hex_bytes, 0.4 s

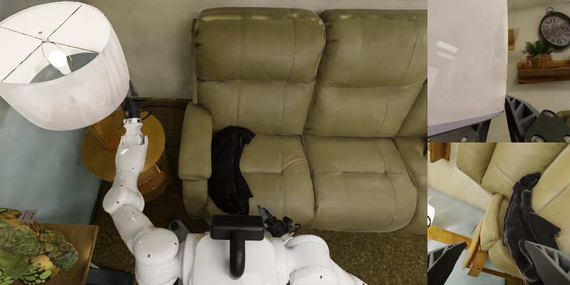R 221 1267 363, -48 14 86, 46 88 11, 85. L -375 850 797, -11 -52 85, 99 -1 12, 10. Camera 1336, -1 86 51, 100 1 0

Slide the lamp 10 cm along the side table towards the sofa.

80080080080080080000083394C7F98057EF807FFF
